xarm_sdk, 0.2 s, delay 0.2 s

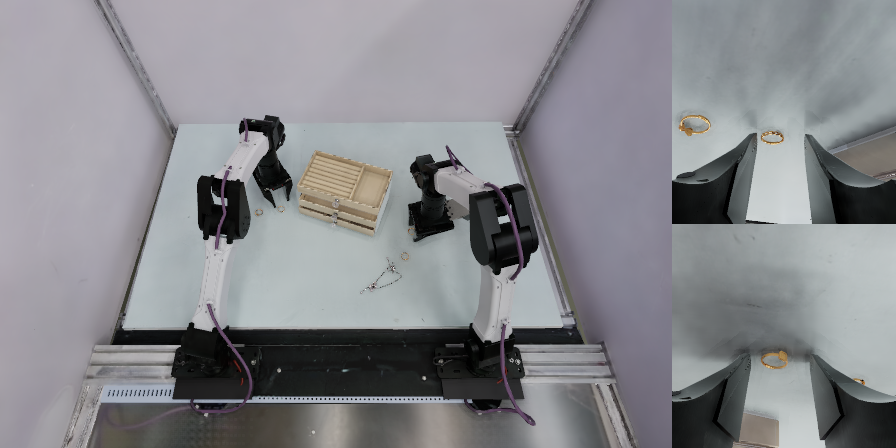R 356 -200 14, 1 -13 -99, -99 -14 1, 49. L 459 192 22, 1 0 -100, 48 -88 0, 37. Camera -181 14 952, 51 1 -86, 0 -100 -1
right.set_servo_cartesian([355.7, -200.2, 14.2, 179.7, -7.4, -81.9])
right.set_gripper_position(478)
left.set_servo_cartesian([459.1, 192.2, 21.8, -180.0, -0.4, 28.9])
left.set_gripper_position(368)

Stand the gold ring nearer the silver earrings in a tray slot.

right.set_servo_cartesian([358.5, -199.1, 13.0, 180.3, -7.4, -81.4])
right.set_gripper_position(128)
left.set_servo_cartesian([459.2, 191.3, 21.4, -180.7, -1.7, 29.4])
